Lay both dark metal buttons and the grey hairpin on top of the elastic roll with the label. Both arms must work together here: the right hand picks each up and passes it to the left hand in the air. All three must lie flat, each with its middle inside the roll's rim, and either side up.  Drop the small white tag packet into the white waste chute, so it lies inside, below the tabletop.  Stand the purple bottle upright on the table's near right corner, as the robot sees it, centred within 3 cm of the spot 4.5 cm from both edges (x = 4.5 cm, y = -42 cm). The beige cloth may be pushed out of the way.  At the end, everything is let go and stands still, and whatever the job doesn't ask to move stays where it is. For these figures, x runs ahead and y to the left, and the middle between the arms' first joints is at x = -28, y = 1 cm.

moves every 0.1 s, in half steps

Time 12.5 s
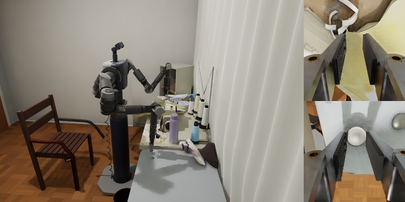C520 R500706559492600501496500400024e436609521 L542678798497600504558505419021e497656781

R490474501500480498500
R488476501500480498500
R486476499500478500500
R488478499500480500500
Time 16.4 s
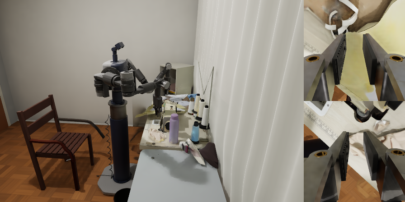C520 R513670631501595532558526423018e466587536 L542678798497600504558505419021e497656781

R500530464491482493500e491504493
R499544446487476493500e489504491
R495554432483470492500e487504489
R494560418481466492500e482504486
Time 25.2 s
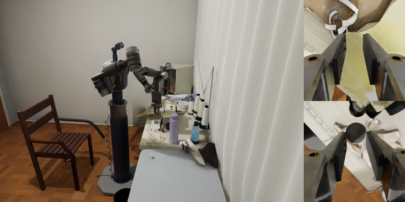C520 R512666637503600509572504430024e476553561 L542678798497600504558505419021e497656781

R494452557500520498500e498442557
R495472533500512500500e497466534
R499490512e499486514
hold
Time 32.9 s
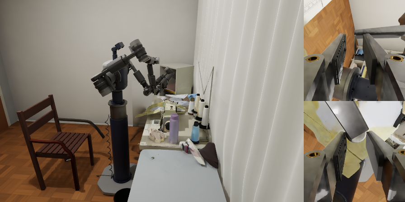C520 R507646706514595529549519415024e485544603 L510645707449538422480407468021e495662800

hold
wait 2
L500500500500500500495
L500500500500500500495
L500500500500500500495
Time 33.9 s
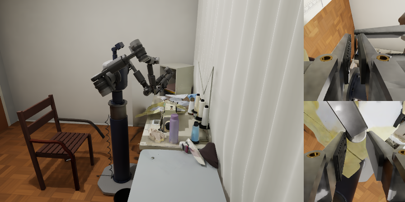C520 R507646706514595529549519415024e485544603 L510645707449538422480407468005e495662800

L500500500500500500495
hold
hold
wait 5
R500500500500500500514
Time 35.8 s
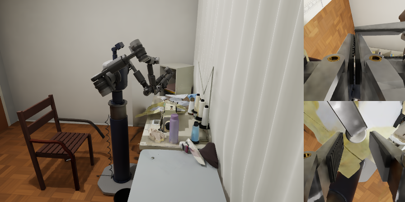C520 R507646706514595529549519415032e485544603 L511646707450538422480407468001e495661801

L609546525510470503500e506492540
L704590570520444504500e513480573
L773624640528424503500e514468601
L671580606520452502500e509476567
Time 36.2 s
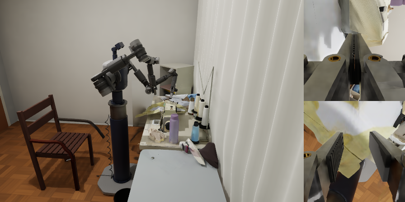C520 R507646706514595529549519415032e485544603 L551663723482548414498413451000e497658814

L674586655524450502500e509470571
L738616748534428497500e508456596
L651576686522452498500e501470570
L611558690522460498500e498470560
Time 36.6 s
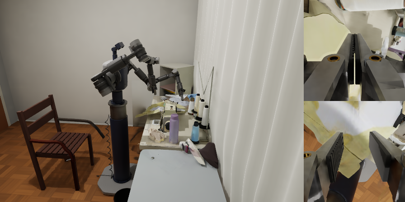C520 R507646706514595529549519415032e485544603 L586681761514563424518423439001e498652829

L621566727528452495500e498466564
L583546691520464498500e495472555
L528516580508486499500e498486522
L506500518
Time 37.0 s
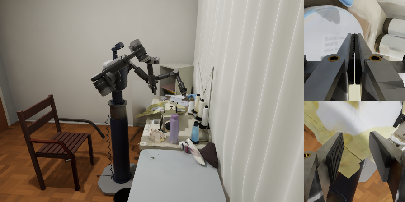C520 R507646706514595529549519415032e485544603 L600689789529571436529429435001e497647837

hold
hold
hold
R500504496498496498500e500500500
R498520482493486495500e502502498
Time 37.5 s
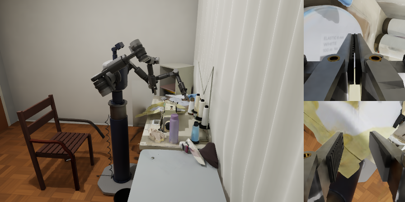C520 R507647705514595528551518416032e485544603 L600689789529571436529429435001e497648837

R496538464487474491500e503506494
R495554446481462488500e507512491
R491566435477452486500e509514489
R487572427475446488500e509516489
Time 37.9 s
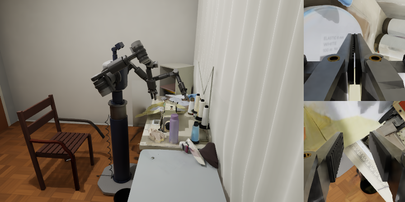C520 R506658694516597519576500435032e487547602 L600689789529571436529429435001e497648837

R484572421475442488500e509516487
R482570419475440488500e509516487
R482564423475442492500e509516489
R481556432475448494500e509516493
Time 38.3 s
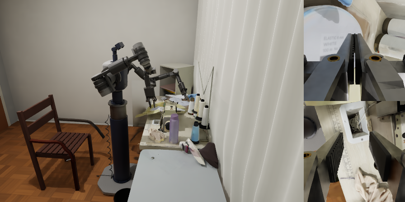C520 R503672677518598508596484476032e488550599 L600689789529571436529429435001e497648837

R482546441480456496500e507514493
R484534457486466499500e505510493
R489520473492480499500e502506496
R497508488498494500500e502502498
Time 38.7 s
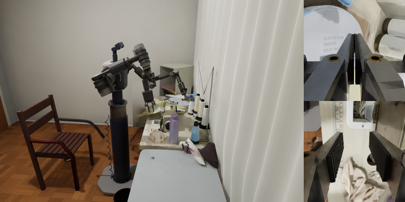C520 R500678670519598503598481498032e489551598 L600689789529571436529429435001e497648837

hold
hold
hold
hold
R500502500498498500500e500498504
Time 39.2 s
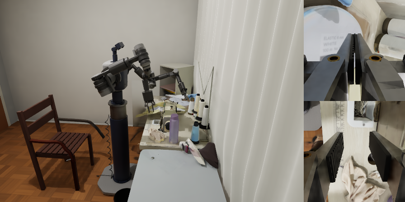C520 R500678669518598503598482498032e489551598 L600689789529571436529429435001e497648837

R498506496498492500500e500500502
R497512490498486500500e500500498
R496518482494480503500e502502496
R494524479492474505500e502504496
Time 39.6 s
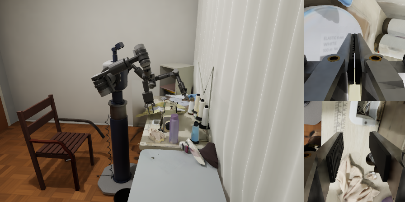C520 R500681667517599502598483512032e489552598 L600689789529571436529429435001e497648837

R491528475494470505500e501504494
R493532471492466505500e501504492
R493534467492462505500e503506492
R488536465493460507500e503506492
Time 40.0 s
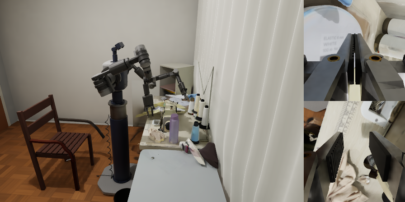C520 R498688661513599502591487539032e490553596 L600689789529571436529429435001e497648837

R488536461493458507500e501506492
R488536461493458507500e503506492
R488534459493458507500e503506492
R488534461495458507500e501506492
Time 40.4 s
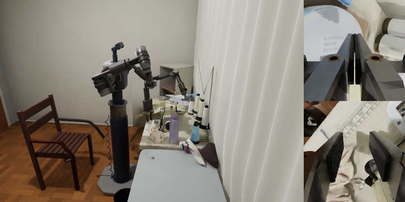C520 R496695654508600500573494568032e490554594 L600689789529571436529429435001e497648837

R488532463496460504500e501504492
R488530463496462504500e501504492
R488526465496466504500e501506494
R489524469496470504500e501506494
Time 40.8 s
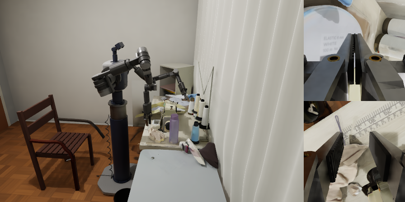C520 R494700647505600500552497586032e490554593 L600689789529571436529429435001e497648837

R489520473496472504500e502504496
R492516477498478504500e502502496
R496512482498486502500e500502496
R497506488498492502500e500502498
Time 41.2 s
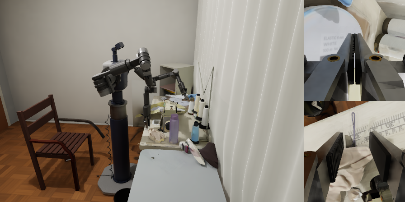C520 R492703643502600499539500592032e490555592 L600689789529571436529429435001e497648837

R498502496e500500500
hold
hold
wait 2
R500506500500500500494 L502506502
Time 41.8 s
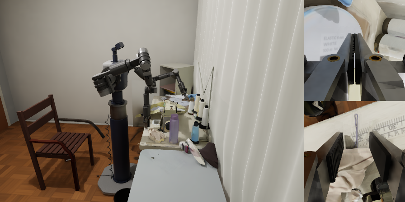C520 R491704642502600499538500593031e491555592 L600689789529571436529429435001e497648837

R502510500500500500494 L502510504
R502510500500500500488 L500510504
R500510500500500500491 L500508502
R500510500500500500494 L500508502
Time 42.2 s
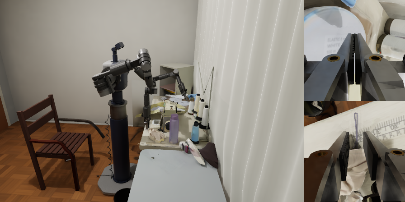C520 R492706642502600499538500592017e491557592 L600690790529571436529430435001e497648837

R500508500 L500508504
R500508500 L500508504
R500508500 L502508502
R500506500 L500506502
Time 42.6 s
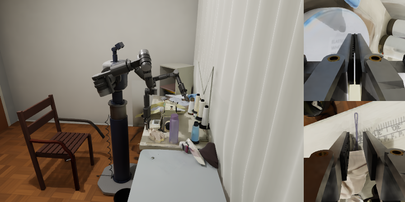C520 R492707642502600499538500592016e492558592 L600692791529571436529430435001e497648837

R500506500 L500504502
R500506500 L500504502
R500504500 L500506500
R500504500 L500506502
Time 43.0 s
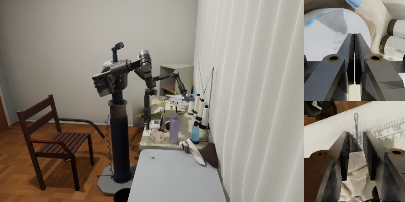C520 R492708642502600499538500592016e492558593 L601693791529571436529430435001e497648837

R500506500 L500506502
R502506500 L502504502
R502504500 L500504502
R500504500 L500504502
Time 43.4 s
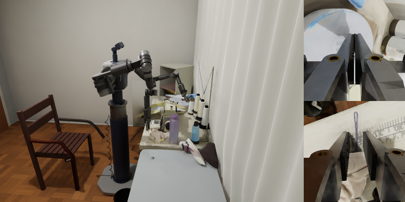C520 R492709642502600499538500592016e493559593 L601694791529571436529430435001e497648837

R500506500 L500506502
R500506500 L500504502
hold
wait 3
R500502500500502500495 L500500500500500500516
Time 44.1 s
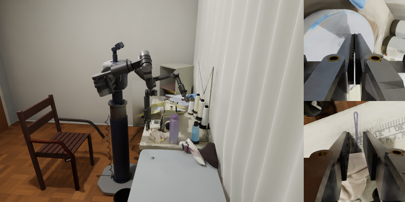C520 R492709642502600499538500592017e493559593 L601695791529571436529430435002e497648837

R500502500500502500495 L500502500500500500516
R500502500500500500495 L500500500500500500512
R500502498500500500495
R500498498500500500495
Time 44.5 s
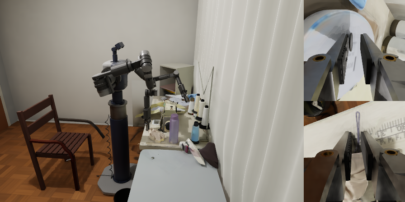C520 R492709641502600499538501592009e493559593 L601695791529571436529430435015e497648837

R500498500500500500495
R500500502500500500495
R500500502500500500495
hold
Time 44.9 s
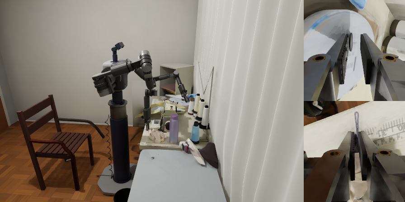C520 R492709641502600499538501592005e493559593 L601695791529571436529430435015e497648837

hold
R500500500500500500507
hold
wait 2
R500490500 L500496502
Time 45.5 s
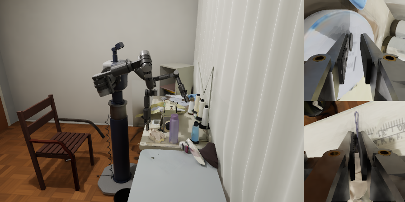C520 R492709641502600499539501592005e492559593 L601695791529571436529430435015e497648837

R500480500500502500500 L498494504
R502478502 L498492504
R502482500 L500492504
R502480500500512498507 L499484506
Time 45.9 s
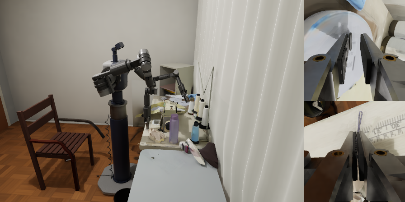C520 R492705642502600499541500591001e491556592 L601693792529571436529429435015e497648837

R502476500500524498500 L495478511
R502482500500516500500 L497482508
R500500500500500500507 L500500500
R500500500500500500500 L500500500
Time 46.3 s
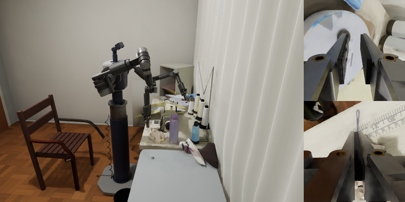C520 R492703642502600499549500587000e490554592 L600691793529571436529429435015e497647838

hold
hold
hold
hold
R500506500500500500517
